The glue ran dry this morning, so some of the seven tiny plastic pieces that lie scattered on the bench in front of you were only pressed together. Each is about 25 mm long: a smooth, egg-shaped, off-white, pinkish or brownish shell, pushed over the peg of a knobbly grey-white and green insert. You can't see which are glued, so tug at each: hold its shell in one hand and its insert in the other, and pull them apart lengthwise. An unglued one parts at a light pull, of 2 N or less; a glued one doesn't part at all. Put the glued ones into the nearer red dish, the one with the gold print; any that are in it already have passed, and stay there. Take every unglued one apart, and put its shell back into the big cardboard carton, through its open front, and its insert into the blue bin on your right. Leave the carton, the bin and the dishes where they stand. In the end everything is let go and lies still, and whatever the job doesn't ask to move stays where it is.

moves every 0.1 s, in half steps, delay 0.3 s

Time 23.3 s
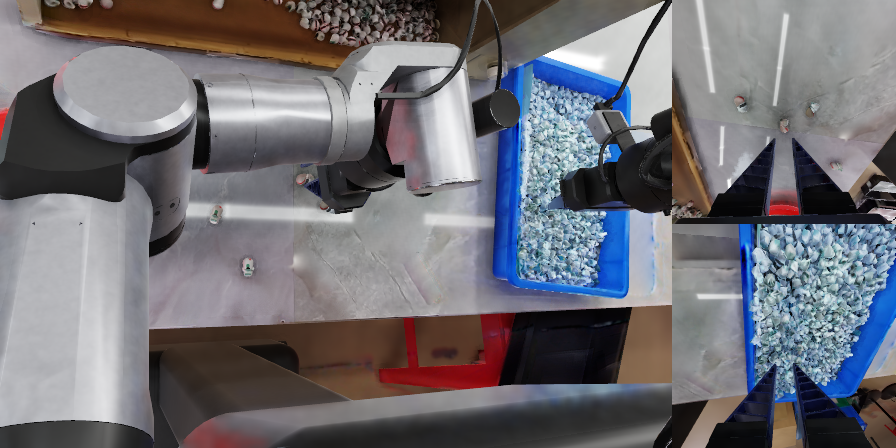C565 R665658276513599501599487505025e678562224 L569672282500600500519500402026e509596267

hold
L501514498
L501530498500502500500
L501530496
L500522497e503494502
L501518498e504490505
L498514503
R473498502498500509500 L500508500500500500474
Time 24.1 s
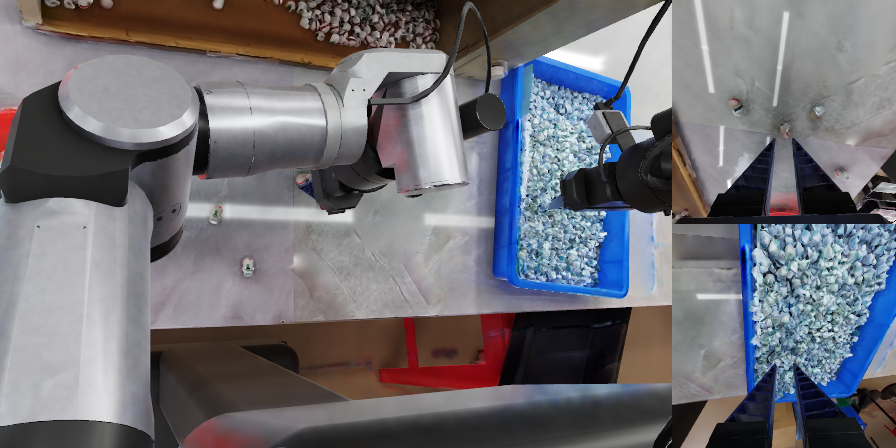C565 R665658276513599501599487505025e678562225 L569678282501600499518499402026e510596266

R444494505498500516500 L501502498500500500474
R412490514500502527500 L502500497500502500488
R389486515500502533500 L502500497500502500489
R378488516501500536500 L497476498500500500489
R370492518499500539500 L490450497500500500489e483468520
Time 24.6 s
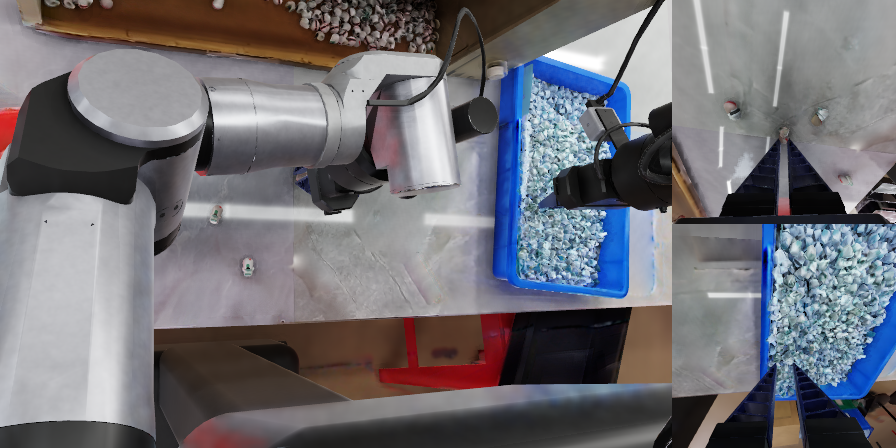C565 R654657276501600499600499505025e677565226 L568679283500600500518500402012e509595267

R368500519499500539500e482564521 L480450503493484490490e448474519
R371504519500500537500e477570520 L473462502486470479490
R371504516499500539500 L474476501476454469490
R370504518499500539500 L482482497471446461490
R371504516499502539500 L480486500471442461490
